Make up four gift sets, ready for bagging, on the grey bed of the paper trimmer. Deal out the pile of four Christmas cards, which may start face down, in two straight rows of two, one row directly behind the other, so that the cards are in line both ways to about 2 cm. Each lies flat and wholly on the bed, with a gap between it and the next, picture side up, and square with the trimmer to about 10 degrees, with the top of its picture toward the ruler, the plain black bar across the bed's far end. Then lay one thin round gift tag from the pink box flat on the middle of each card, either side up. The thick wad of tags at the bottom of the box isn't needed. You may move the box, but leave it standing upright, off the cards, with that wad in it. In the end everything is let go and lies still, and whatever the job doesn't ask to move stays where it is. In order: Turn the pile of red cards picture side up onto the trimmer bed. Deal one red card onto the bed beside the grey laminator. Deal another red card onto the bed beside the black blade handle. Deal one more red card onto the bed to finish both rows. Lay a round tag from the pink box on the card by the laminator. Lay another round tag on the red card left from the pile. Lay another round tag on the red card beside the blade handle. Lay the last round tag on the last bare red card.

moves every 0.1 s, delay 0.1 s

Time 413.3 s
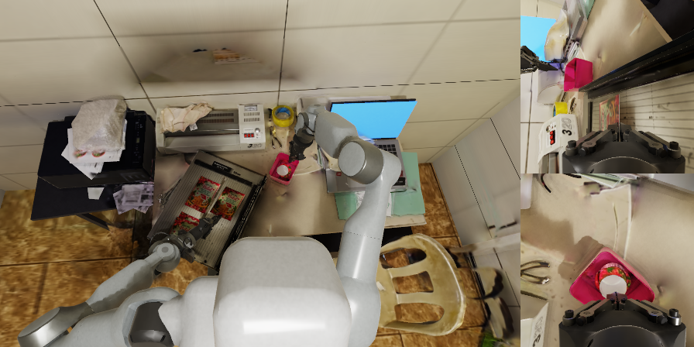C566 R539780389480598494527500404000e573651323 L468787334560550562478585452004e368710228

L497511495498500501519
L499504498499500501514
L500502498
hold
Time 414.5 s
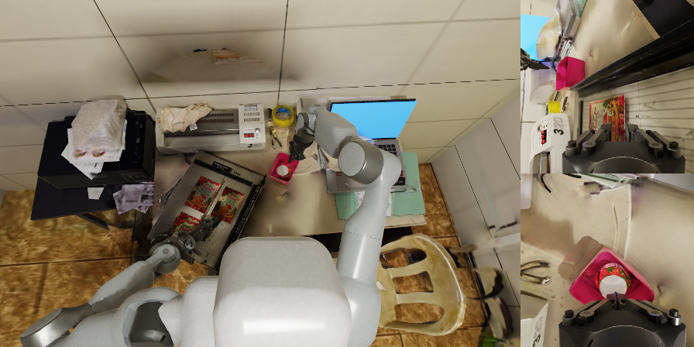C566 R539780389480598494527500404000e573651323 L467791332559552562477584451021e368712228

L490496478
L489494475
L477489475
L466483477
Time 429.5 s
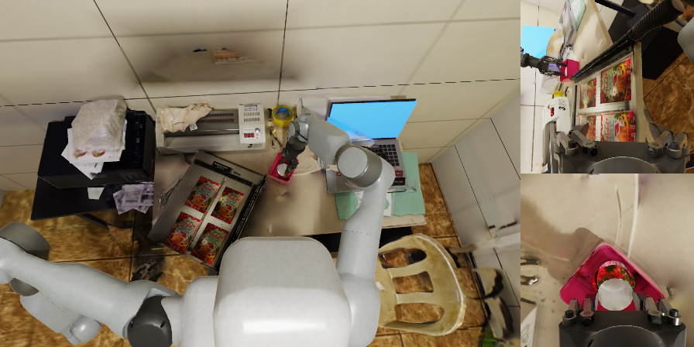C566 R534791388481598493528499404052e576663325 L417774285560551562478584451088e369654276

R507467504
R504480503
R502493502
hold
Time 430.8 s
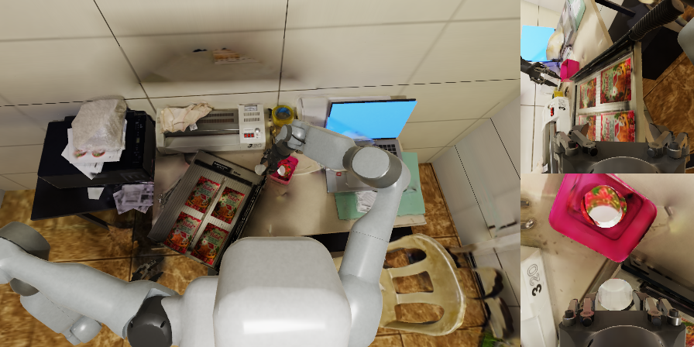C566 R505780381457590501506504400052e582657322 L417774285560551562478584451088e369654276

R438502472499509512500
R436501471498510513500
R436502470498509514500
R437502470498509514500
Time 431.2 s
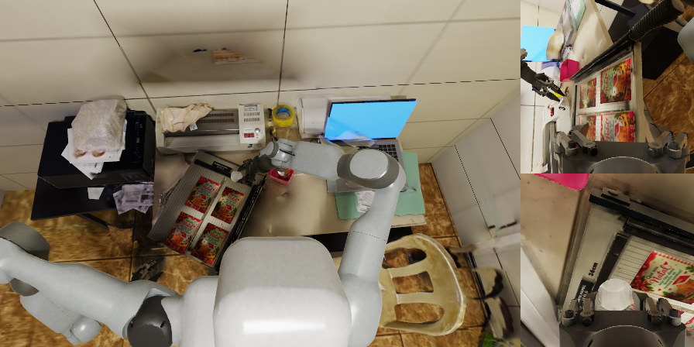C566 R480780373442581510490505401052e581662324 L417774285560551562478584451088e369654276

R439504470498509513500e485522507
R440505471498508512500e480524508
R449513474499505508500
R456519476499504506500
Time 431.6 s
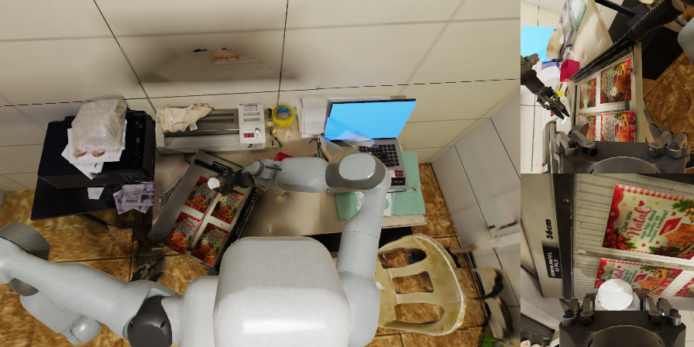C566 R456781365431570519475501403052e577671326 L417774285560551562478584451088e369654276

R469522482498502503500
R478522487
R488518496
R494516497e499521499
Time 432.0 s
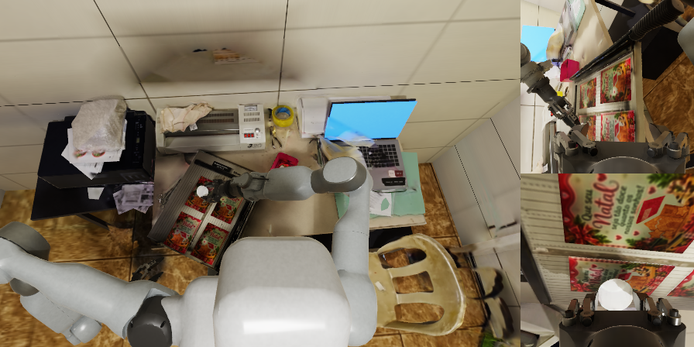C566 R445789359429567520473499404052e569681328 L417774285560551562478584451088e369654276

R499510499500500500515e504516498
R500504500500501501515
R501501500500500500510
hold
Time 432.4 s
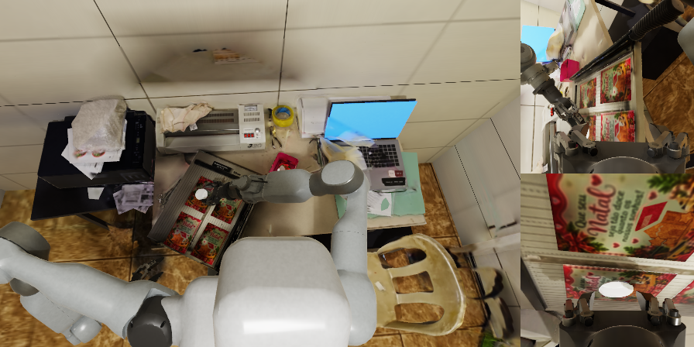C566 R444793359428567520473499404064e569685328 L417774285560551562478584451088e369654276

hold
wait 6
R500492501
R500485501
R509476504
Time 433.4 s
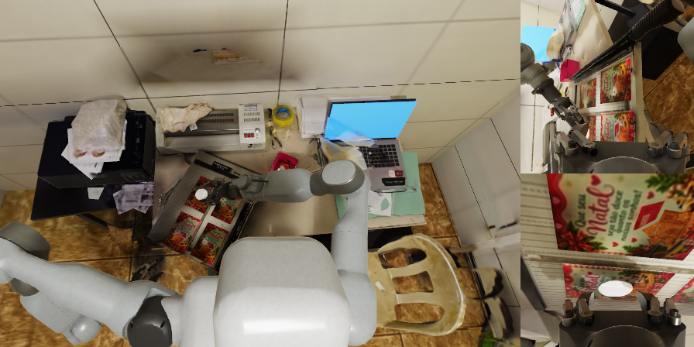C566 R444791359429567519473499404065e570684328 L417774285560551562478584451088e369654276

R519473506
R534476514500502497500e530478494
R544480517498503494500e530474492
R552487520497504491500
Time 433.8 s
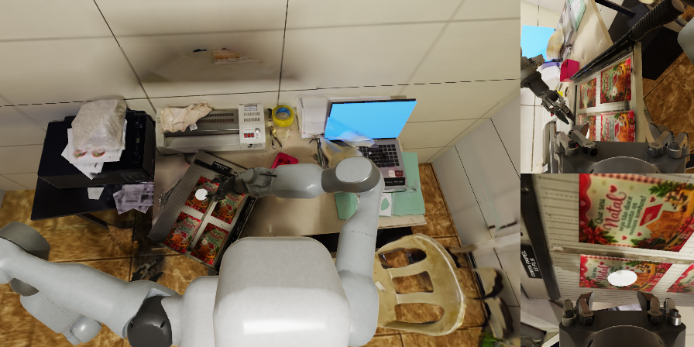C566 R454782361431570519472498404065e578676326 L417774285560551562478584451088e369654276

R557494523497504489500
R559498522497504489500
R561500523497504488500
R562500524497505488500e509472492
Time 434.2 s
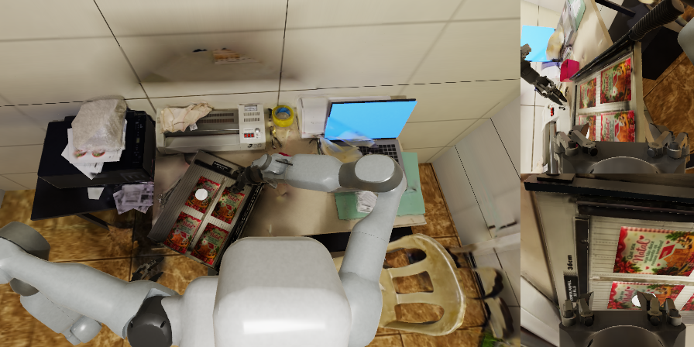C566 R477780367444581517468497405065e586666322 L417774285560551562478584451088e369654276

R561499525497505488500e505473493
R562500524497504487500
R561500525497504488500
R561500524497505488500
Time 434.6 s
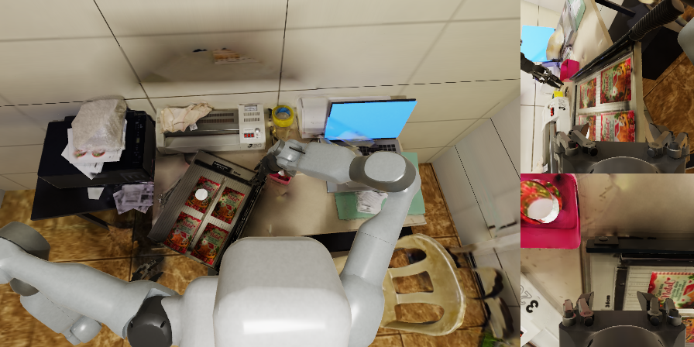C566 R501781375459590514462497408065e589657320 L417774285560551562478584451088e369654276

R561500524497505488500e489477498
R554500521497504489500e483477500
R550500520498503489500
R536500514498502492500
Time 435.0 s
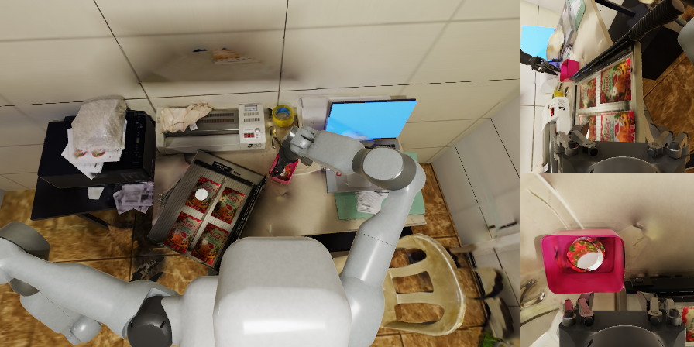C566 R524781382475596510456498410065e586650319 L417774285560551562478584451089e369654276

R526501510499501495500
R512501506e488492501
R504501502e489493501
hold
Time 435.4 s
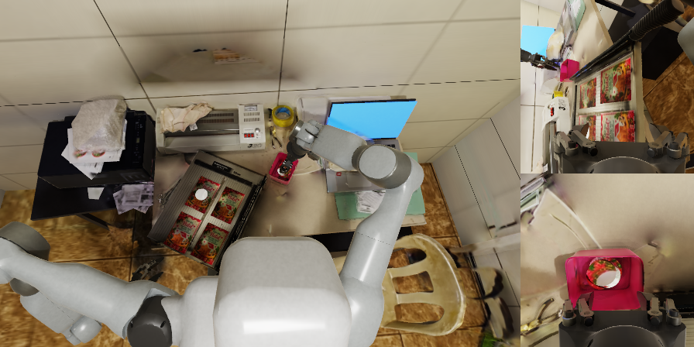C566 R533781385479597509454498411065e584648319 L417774285560551562478584451089e369654276

hold
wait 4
R509501504
R517503507
R518510509
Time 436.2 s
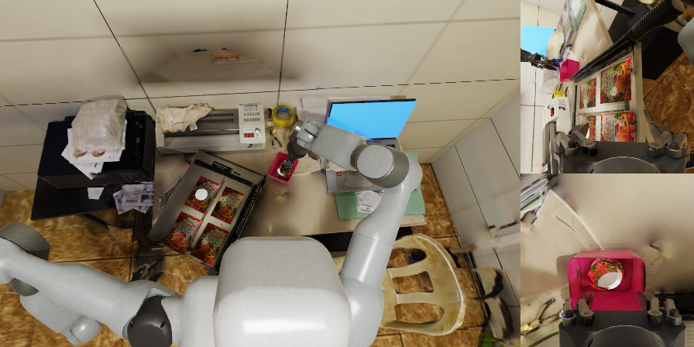C566 R535781386480598509455499411065e582647319 L417774285560551562478584451089e369654276

R514517506e494508505
R505523503e490512508
R500527502
R496526501
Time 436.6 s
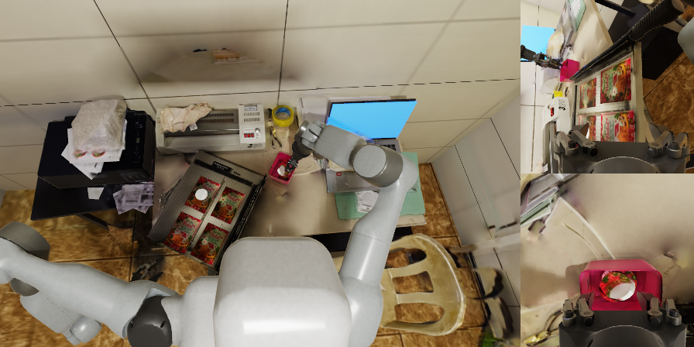C566 R539787389481598510454500411065e581651321 L417774285560551562478584451089e369654276

R496524500
R496518500
R496515500
R497508500
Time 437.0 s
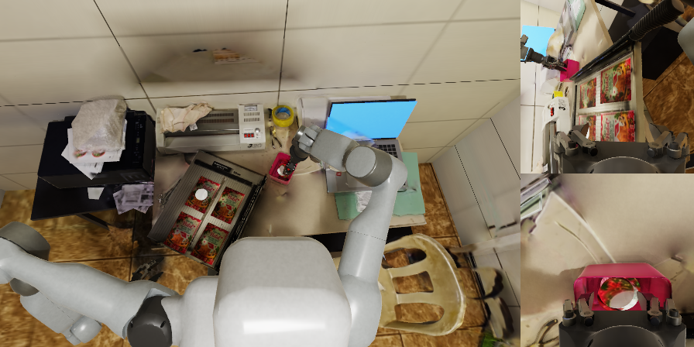C566 R538795389481598509454499411065e579657323 L417774285560551562478584451089e369654276

R498504500
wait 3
R498501499
R499500499
R499500499500500500495
R499500499500500500495
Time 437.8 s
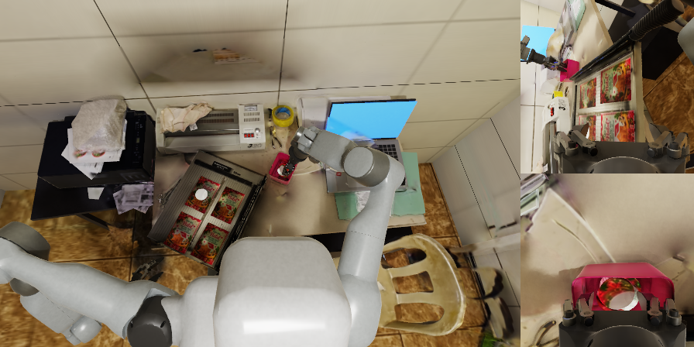C566 R537797389481598509454499411065e578658324 L417774285560551562478584451089e369654276

R500500499500500500494
R500500500500500500494
R500500500500500500494
R501500500500500500494
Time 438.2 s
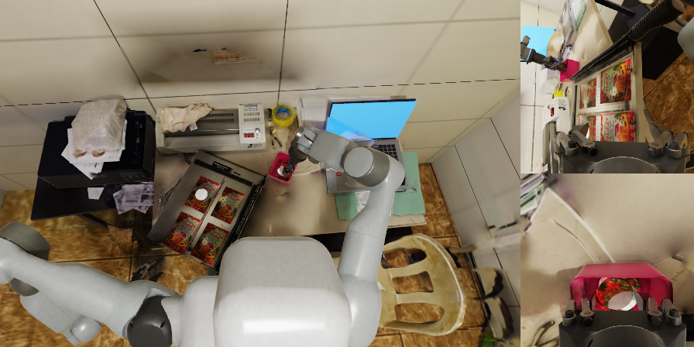C566 R537797389481598509454499411057e578658324 L417774285560551562478584451089e369654276

R500500500500500500494
R500500500500500500494
R500500500500500500494
R500500500500500500495
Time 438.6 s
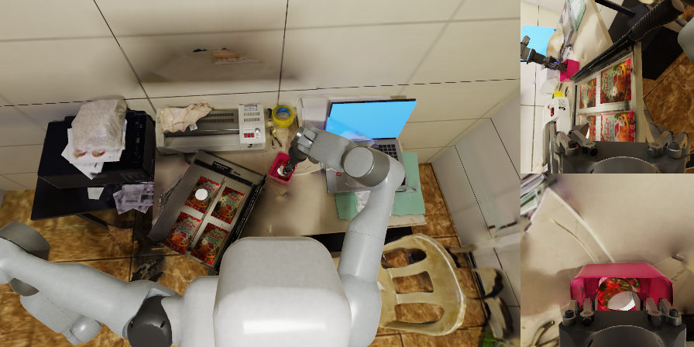C566 R537797389481598509454499411052e578658324 L417774285560551562478584451089e369654276

R500500500500500500495
R502494500500500500507
R503488499
R505477499
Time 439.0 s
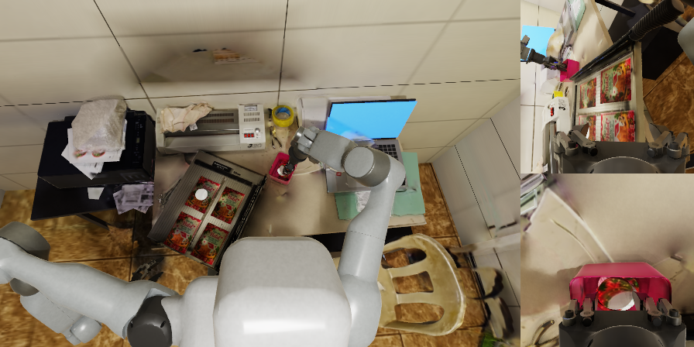C566 R537796389480598509454499411052e579657323 L417774285560551562478584451089e369654276

R507470498
R508466499
R508466499
R506480500
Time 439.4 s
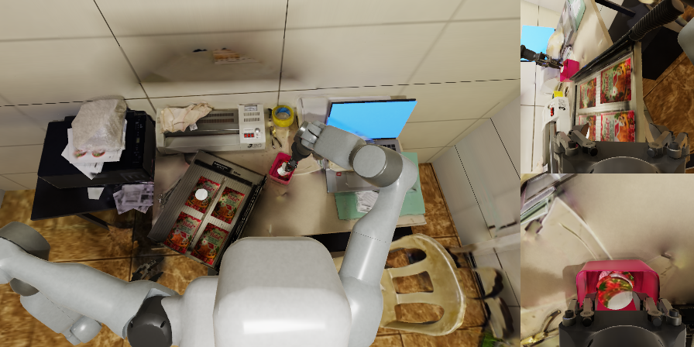C566 R539785387480598509454499411052e581650320 L417774285560551562478584451089e369654276

R503493501
R502500498
hold
hold
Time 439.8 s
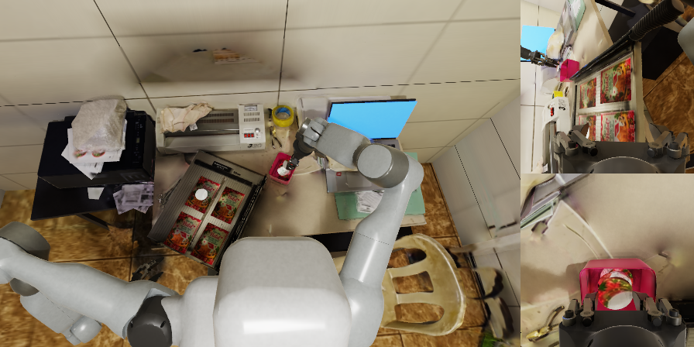C566 R539781387480598509454499411052e583646319 L417774285560551562478584451089e369654276

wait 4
R491500494500499501500
R481500488501499503500
R463499477502497507500
R452499470502495510500
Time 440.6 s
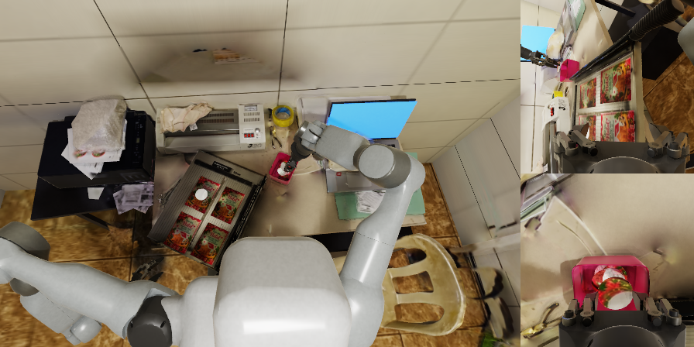C566 R535781384478597510455499411052e583646318 L417774285560551562478584451089e369654276

R446499464501494511500
R445499463502495510500e497496499
R444499462502495511500e494496501
R445500460502494510500
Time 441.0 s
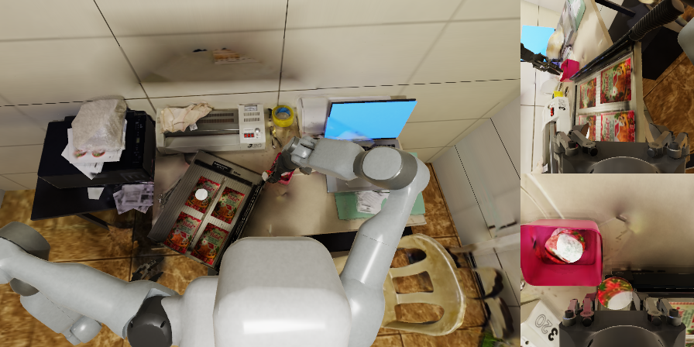C566 R513781372463592513462497408052e585645317 L417774285560551562478584451089e369654276

R445500461502494510500
R443501459501494510500
R444501459501494510500
R444501458501494511500
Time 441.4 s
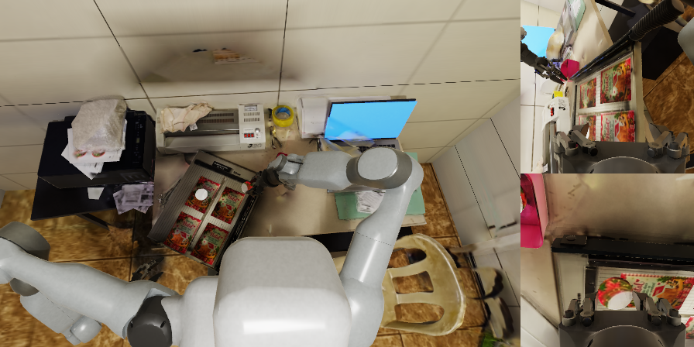C566 R491780359449585514469497405052e582647319 L417774285560551562478584451089e369654276

R444502458502494511500
R444502458502494510500
R443502457501494510500
R443501458501493510500
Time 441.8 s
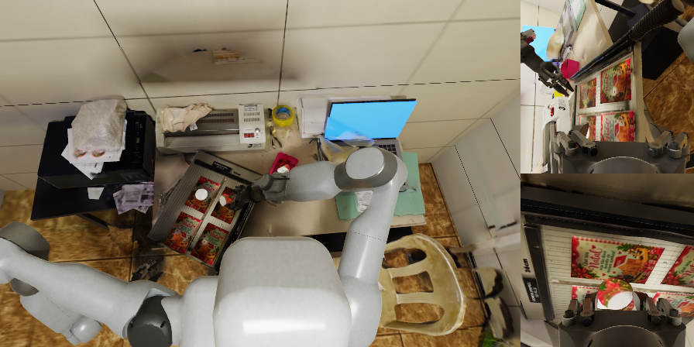C566 R469780345436576513476497403052e577654323 L417774285560551562478584451089e369654276

R444502457501493510500
R444502458501494510500
R447504459501494510500e479540509
R449505461501494509500e481545507
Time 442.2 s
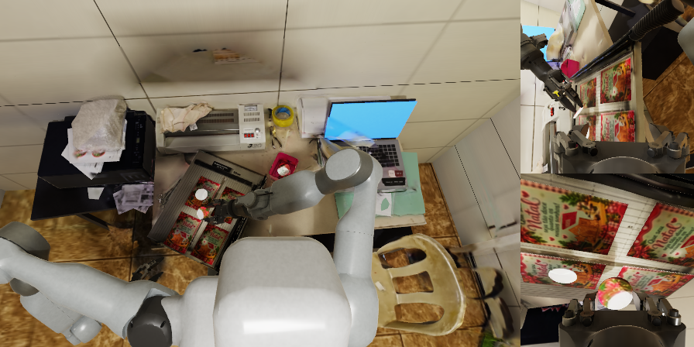C566 R447780332425566510485499401052e568664327 L417774285560551562478584451089e369654276

R457513468500497507500
R475510480499499504500e492533501 Le501499501
R479514482499498502500e495536499
R480515489
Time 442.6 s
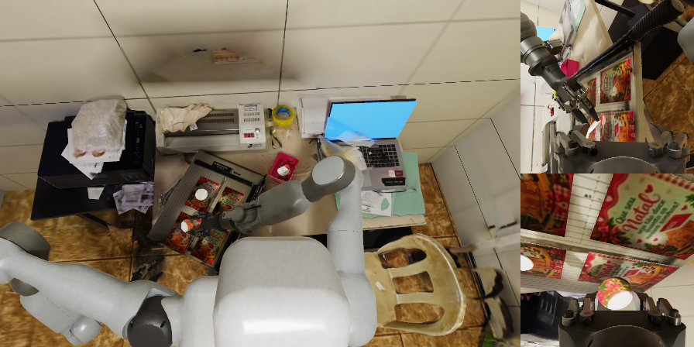C566 R433784322420560508490500401052e562679329 L417774284560551562478584451089e369654276

R487512491e499528498 Le501499500
R490511492e502528496
R493512496
R497515497
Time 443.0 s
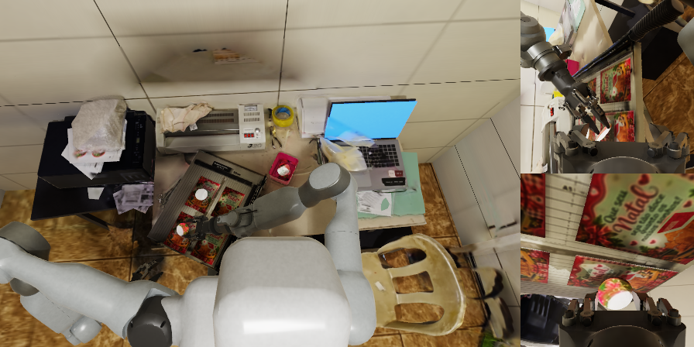C566 R428789319420559507491499400052e562690328 L417774284560551562478584451089e369654276

R498508499500501501514e504516497
R501506498500501500514e505513497
R500502499499501500510
hold
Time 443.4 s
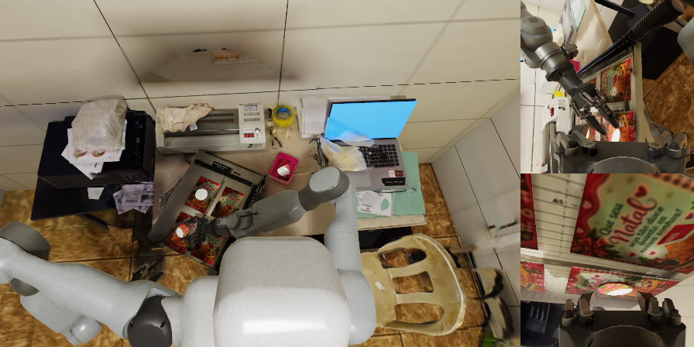C566 R427792319419559508490499401064e562695327 L417774284560551562478584451089e369654276

hold
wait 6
R500493500
R500486500
R508477507
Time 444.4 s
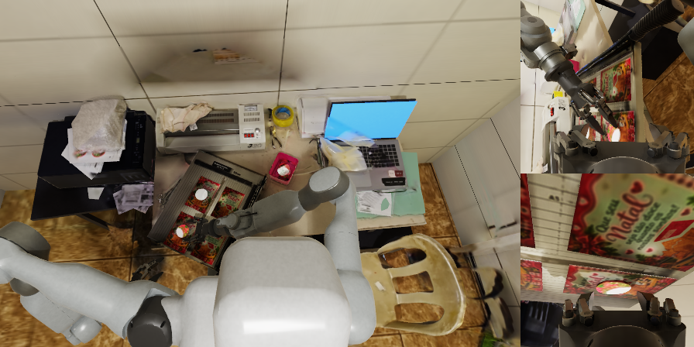C566 R427791318419559507490499401065e563694327 L417774284560551562478584451089e369654276

R516474514e529489498
R529476524500502497500e538483497
R538478530499504496500
R545485537499505493500
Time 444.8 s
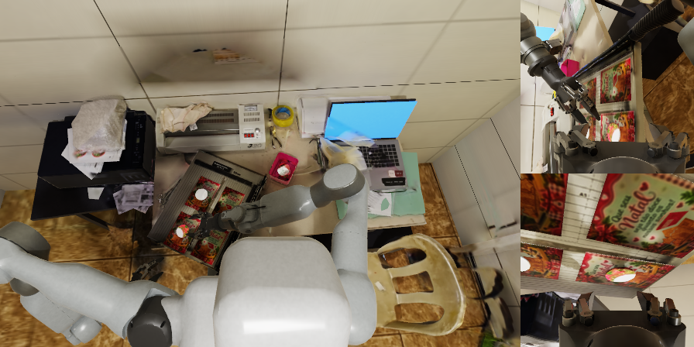C566 R435783322421561507489498401065e573688327 L417774284560551562478584451089e369654276

R550493540499505491500
R553496542499505490500
R555499542498506490500
R554498543499506490500e520465491
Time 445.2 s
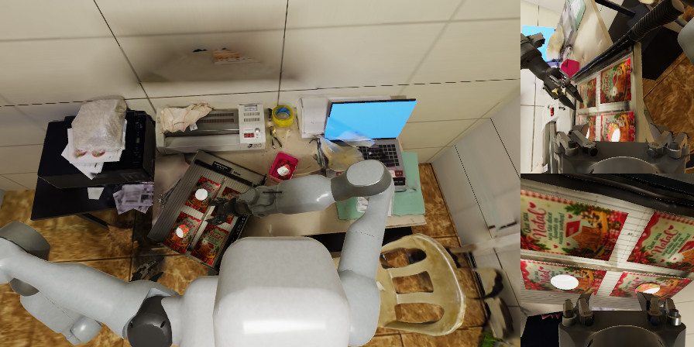C566 R455780335430571509483495402065e585677324 L417774284560551562478584451089e369654276

R555499544499507490500e516465491
R555498544499506489500
R556499543499506489500
R555498543499506490500
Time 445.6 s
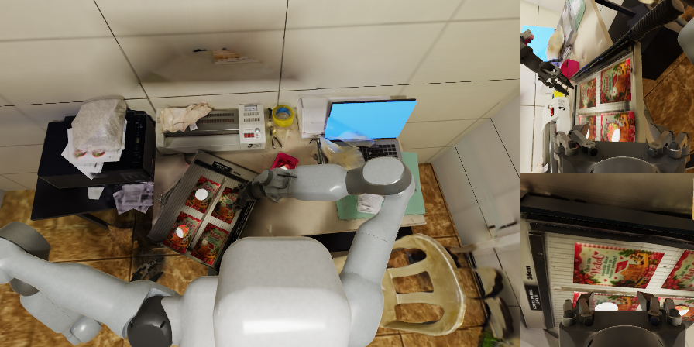C566 R477781350443581510475494403065e591665320 L417774284560551562478584451089e369654276

R555499542499506490500
R555499543499506490500e501477494
R555499542499506490500e496476496
R556499543499506489500
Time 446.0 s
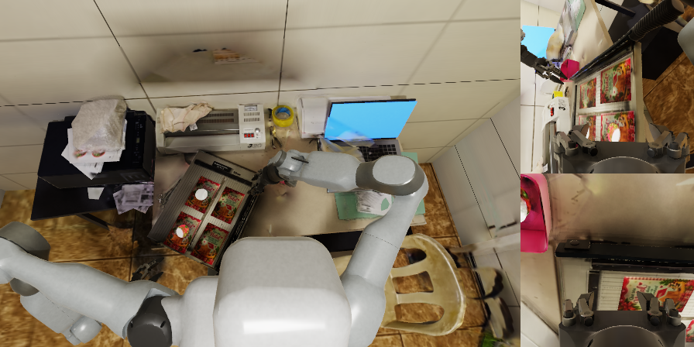C566 R499781364455589511467495406065e594658317 L417774284560551562478584451089e369654276

R554499541498506489500
R554499541499505489500
R553499541499505490500e481484504
R547499536499505491500e477485505
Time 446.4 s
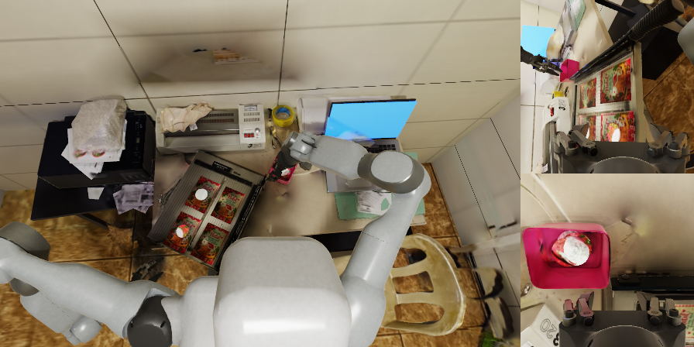C566 R521781378469595509459496409065e591653317 L417774284560551562478584451089e369654276

R543498533500504491500
R530498523500502493500
R522500517500502495500
R510501507e489497503
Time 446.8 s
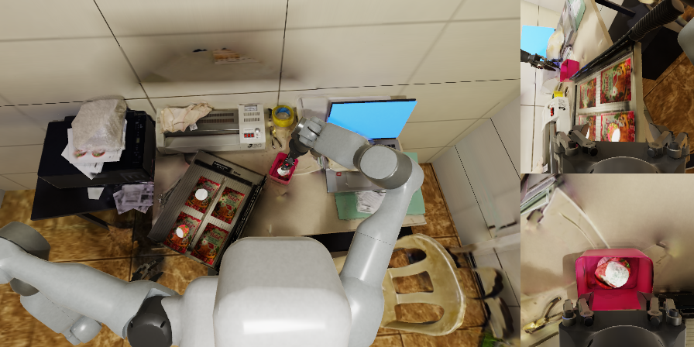C566 R535781389479597509455499411065e585650319 L417774284560551562478584451089e369654276

R505502502e492496501
R503500501
R502498501
R501498501
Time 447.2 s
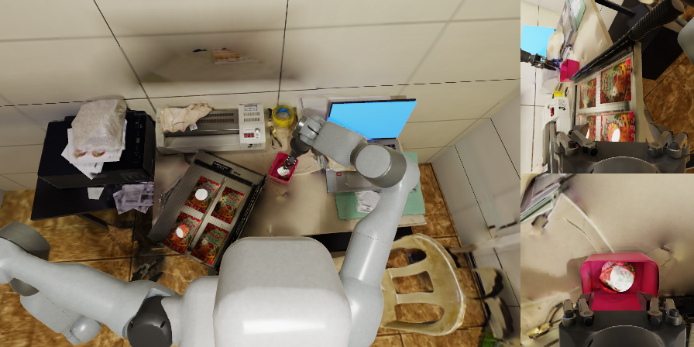C566 R537781390481598509454499411065e582649320 L417774284560551562478584451089e369654276

R501499501
hold
hold
R500509501
R499517501
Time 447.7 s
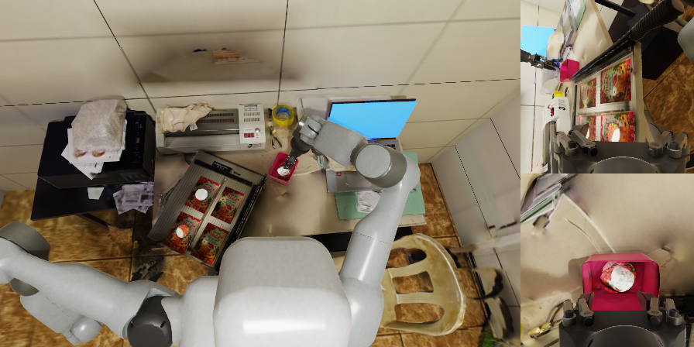C566 R537781390481598509454500411065e582650320 L417774284560551562478584451089e369654276

R498527499
R497531499
R497528499e489517508
R497523499e490514507
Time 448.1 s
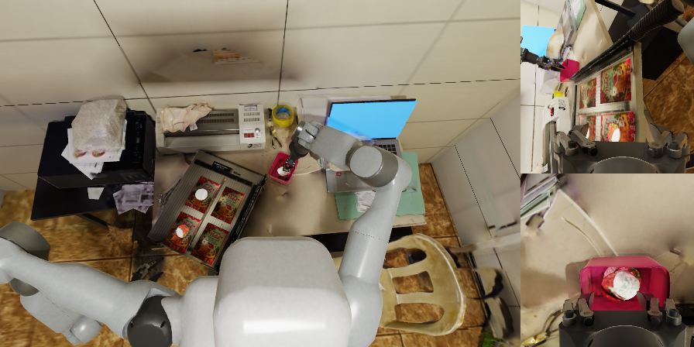C566 R537789391481598510454500411065e581655322 L417774284560551562478584451089e369654276

R499518500
R498515500
R498509500
R499504499
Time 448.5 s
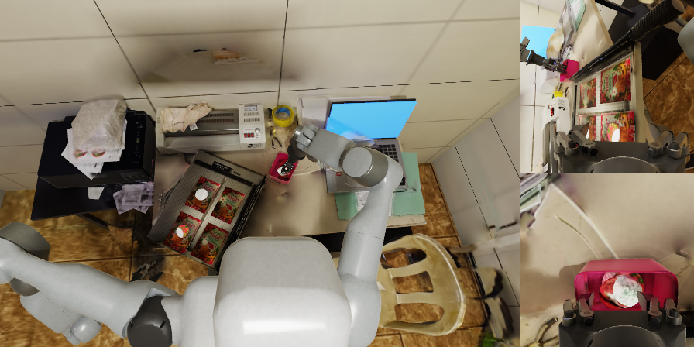C566 R536797391481598509454499411065e578659324 L417774284560551562478584451089e369654276

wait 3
R498501499
R498501499
R499501499500500500495
R499501500500500500495
R499500500500500500494
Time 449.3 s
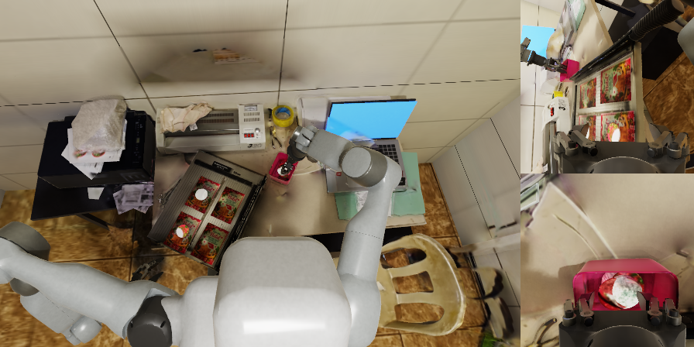C566 R536798391481598509454500411063e578660324 L417774284560551562478584451089e369654276

R499500500500500500494
R500500500500500500494
R500500500500500500494
R500500500500500500494
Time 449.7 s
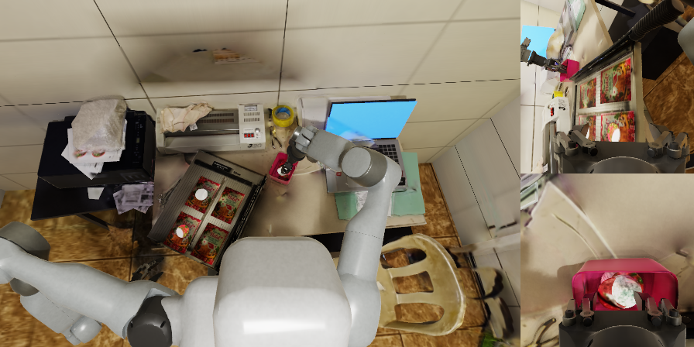C566 R535798391481598509454499411055e578660325 L417774284560551562478584451089e369654276

R500500500500500500494
R500500500500500500494
R500500500500500500495
R500500500500500500495
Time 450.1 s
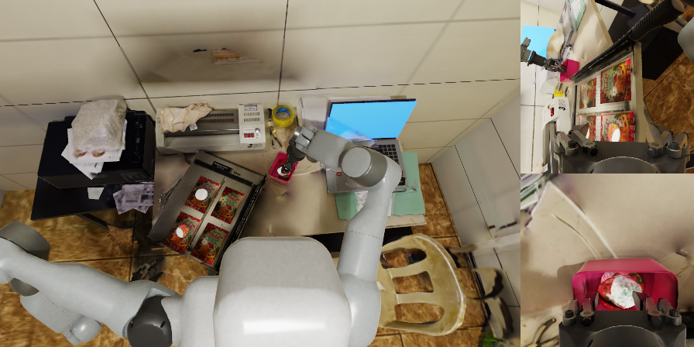C566 R535798391481598509454499411052e578660324 L417774284560551562478584451089e369654276

R501494500500500500507
R502488499
R505476499
R508468499
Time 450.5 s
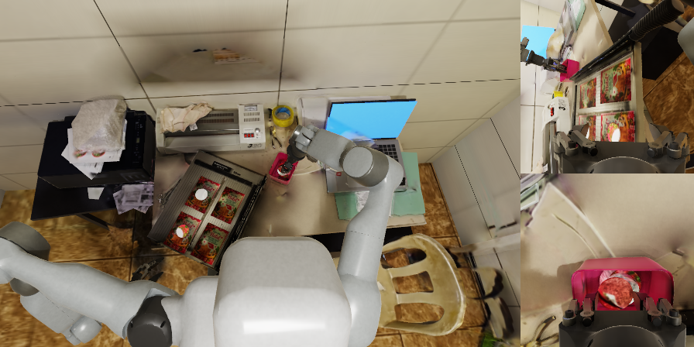C566 R535795390481598509454499411052e578657324 L417774284560551562478584451089e369654276

R510463500
R509463500
R506477500
R504491501
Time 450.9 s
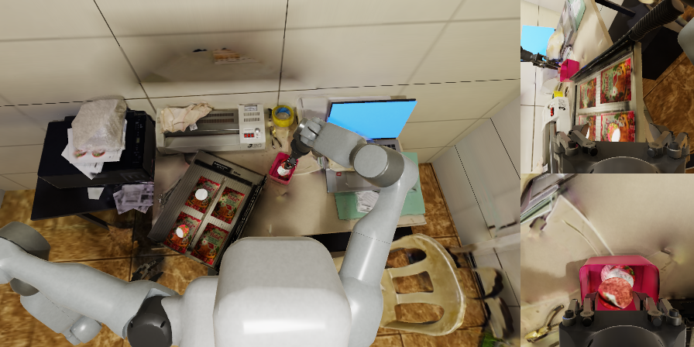C566 R538783389481598509454499411052e581649320 L417774284560551562478584451089e369654276

R503500499
R503500500e496498500
R502500501
hold
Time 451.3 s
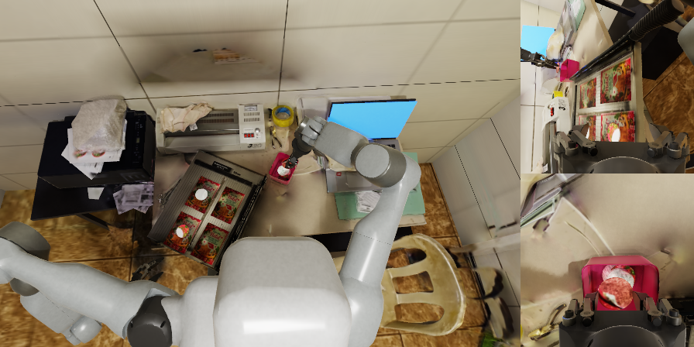C566 R539781389481598509454499411052e582647319 L417774284560551562478584451089e369654276

hold
hold
R490499494500499502500
R480499487501498503500
R464500475502496505500
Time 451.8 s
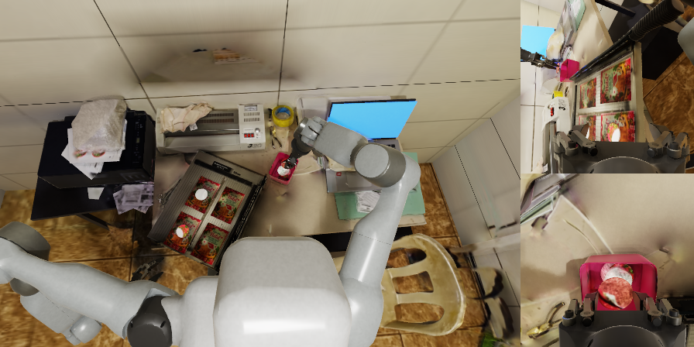C566 R536781388480597510455499411052e581647319 L417774284560551562478584451089e369654276

R453499467502495507500
R448499462501494508500
R448499462501494507500e494494499
R448499462502494507500e492495501
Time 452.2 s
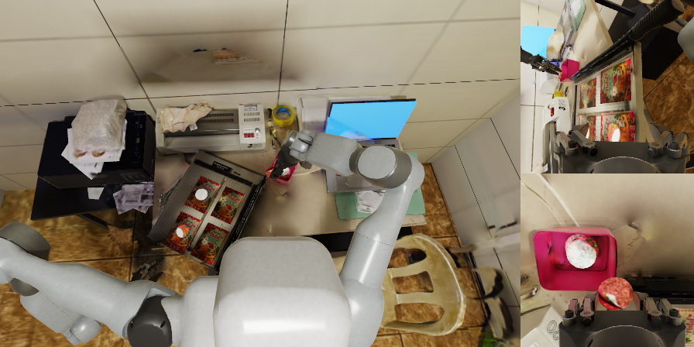C566 R518781377470595512461499408052e582645318 L417774284560551562478584451089e369654276

R448499461502493507500
R448500461501494507500
R448501461501494507500
R451504462501494507500
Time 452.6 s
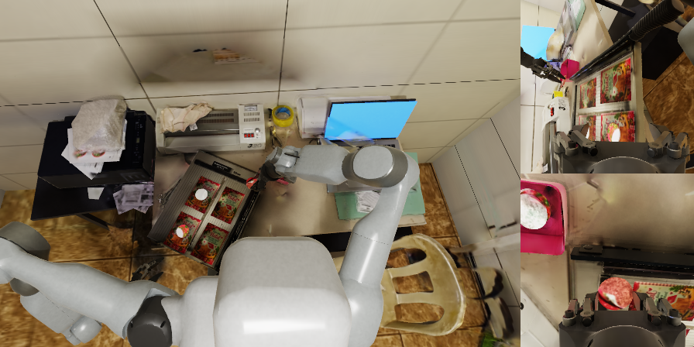C566 R497780364460591513468499405052e579645319 L417774284560551562478584451089e369654276

R456505464501495506500
R462511468500496505500
R466517471500496504500
R476522478
